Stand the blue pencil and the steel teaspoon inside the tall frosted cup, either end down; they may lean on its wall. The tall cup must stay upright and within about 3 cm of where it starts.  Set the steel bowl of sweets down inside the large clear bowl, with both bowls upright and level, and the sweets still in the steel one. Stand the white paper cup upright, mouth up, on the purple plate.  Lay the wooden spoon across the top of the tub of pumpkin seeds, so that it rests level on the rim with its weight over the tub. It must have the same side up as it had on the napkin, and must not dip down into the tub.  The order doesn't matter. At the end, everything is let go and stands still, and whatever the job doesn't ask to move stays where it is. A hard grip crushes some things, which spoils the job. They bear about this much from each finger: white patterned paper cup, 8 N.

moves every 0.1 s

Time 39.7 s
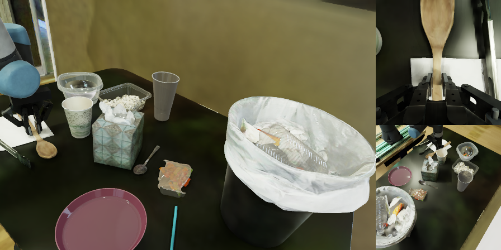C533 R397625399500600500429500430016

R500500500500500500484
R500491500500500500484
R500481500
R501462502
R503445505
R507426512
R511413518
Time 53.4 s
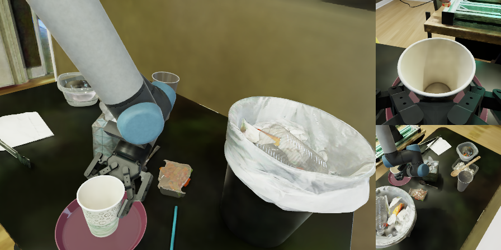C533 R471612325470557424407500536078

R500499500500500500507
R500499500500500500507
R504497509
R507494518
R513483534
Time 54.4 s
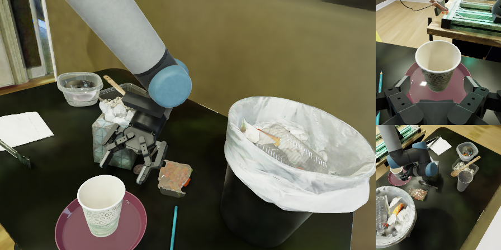C533 R478599340470557424407499537085

R557471545509499496460
R571486548512499495490
R571501561515499494460
R568513573518498493470
R551522586519498493485
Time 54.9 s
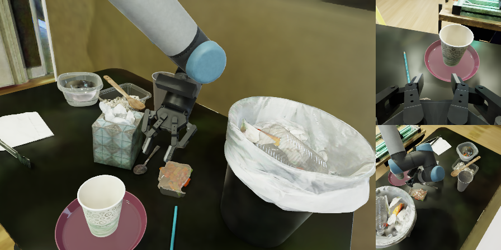C533 R497595356474568432407500536043

R535529596519497492486
R519532602519497493491
R508535605519497493500
R490533595517497494500
R476531584515497495500
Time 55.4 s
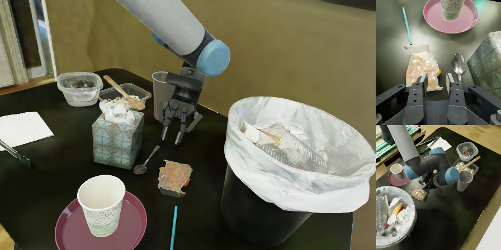C533 R502605384481582446406500533031

R468525563511497496500
R465520546508497497500
R472513528505498498500
R481509516
R489504509
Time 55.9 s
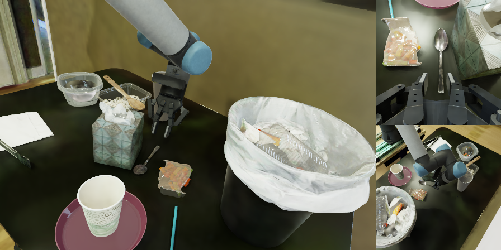C533 R494610397484586452405500531031

R494501505
R497500504
R498499503
R499499502
hold
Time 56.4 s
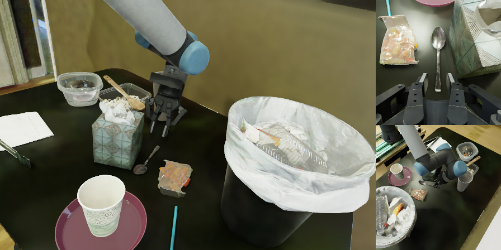C533 R493611398485587453405500531031

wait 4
R500508500
R500516500
R499529500
R499540500499501501500
R499541500
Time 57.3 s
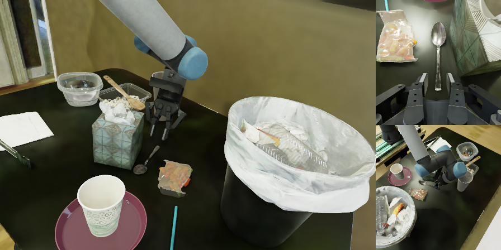C533 R493615399485587453405500531031

R498538500
R499531500
R499525500
R499518500
R500512500
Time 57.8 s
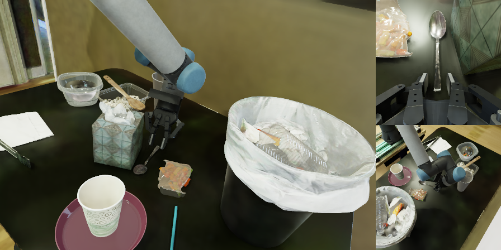C533 R493623399484587453405500532031

R500508500
R499506500
R499505500
R500504500
R500504500500500500469
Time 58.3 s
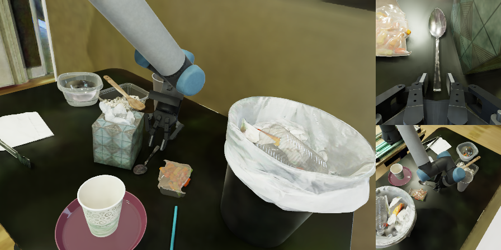C533 R493625399484586452405500532031

R500503500500500500469
R500502500500500500469
hold
R500498499500500500476
R498496499500500500490
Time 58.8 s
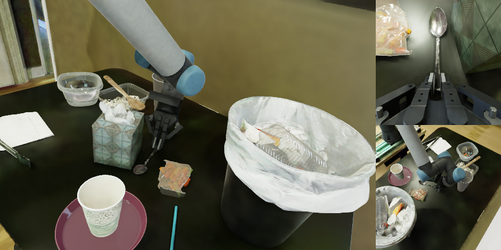C533 R493625399484586452405500532010

R498496499500500500491
R498496499500500500491
R499496499
R499496499
R500496499
R500497499
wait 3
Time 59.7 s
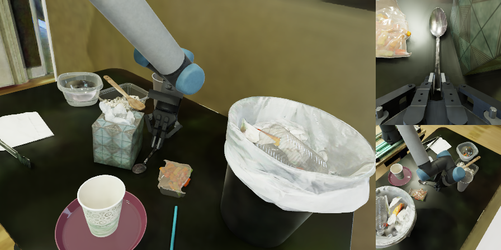C533 R493624398484587452405500531010

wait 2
R505495501
R510488501
R519475503501500500491
R527464505502500499491
R525452514509498497491
R522443522516496495491
